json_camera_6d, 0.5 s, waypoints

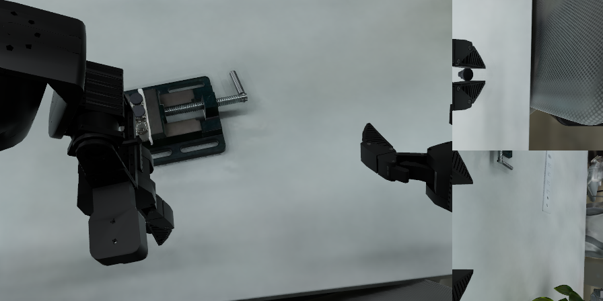R 230 -42 728, -20 -45 87, 97 -22 11, 108. L -100 108 731, 14 52 84, -98 17 5, 18. Camera 771, 0 -44 -90
{"right": {"position": [0.230, -0.042, 0.728], "rotation": [-0.144, -0.864, -0.483, 0.970, -0.221, 0.105], "gripper": 0.108}, "left": {"position": [-0.100, 0.108, 0.731], "rotation": [0.119, 0.834, -0.539, -0.984, 0.174, 0.051], "gripper": 0.018}}

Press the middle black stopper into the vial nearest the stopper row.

{"right": {"position": [0.232, -0.042, 0.727], "rotation": [-0.144, -0.864, -0.483, 0.970, -0.219, 0.102], "gripper": 0.108}, "left": {"position": [-0.108, 0.069, 0.727], "rotation": [0.590, 0.570, -0.571, -0.730, 0.679, -0.077], "gripper": 0.003}}
